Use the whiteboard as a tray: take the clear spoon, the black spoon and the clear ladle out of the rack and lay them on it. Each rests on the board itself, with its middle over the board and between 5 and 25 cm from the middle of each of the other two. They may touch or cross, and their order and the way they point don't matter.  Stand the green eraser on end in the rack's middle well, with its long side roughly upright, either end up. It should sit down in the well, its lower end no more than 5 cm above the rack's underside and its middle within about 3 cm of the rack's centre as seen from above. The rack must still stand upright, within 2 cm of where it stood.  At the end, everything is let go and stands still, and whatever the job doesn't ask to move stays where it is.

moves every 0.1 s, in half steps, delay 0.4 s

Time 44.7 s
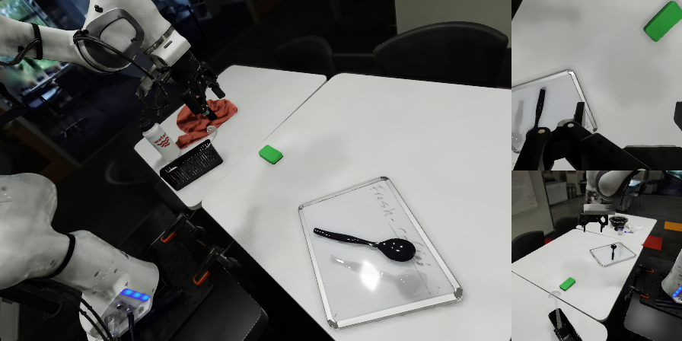C540 R439581410516599503521494598088e348471332

R497498506e503500500
R491502517e510500502
R484508535e521500504
R474516559499496501500e537500512
R464528583e555502522
R456542604497498500500e572504536
R449556622497498500500e584510555
R442568635496498499500e588516573
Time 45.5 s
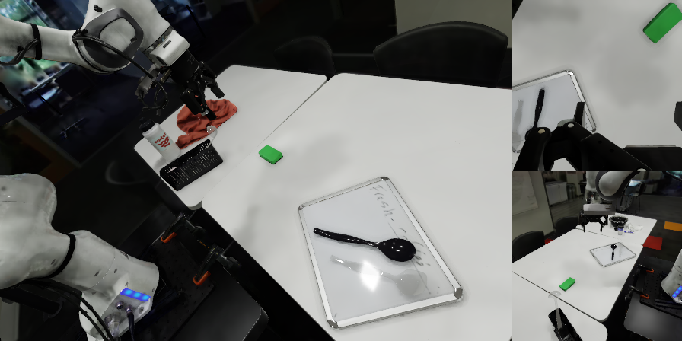C540 R437581412516599503519494598088e349471333

R436582644496498496500e584522594
R428592649494498491500e575530611
R418602650494496489500e559538627
R409608647495496483500e537546638
R404612642496494479500e511554646
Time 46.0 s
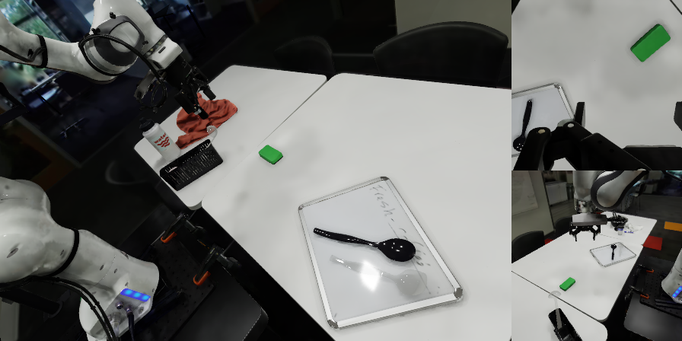C540 R425588429519598500516498599088e356472338

R401612633497492475500e487560644
R400608626500490472500e464564638
R402602618503488469500e448566629
R405594609507488468500e434568615
R411584598509486469500e427566600
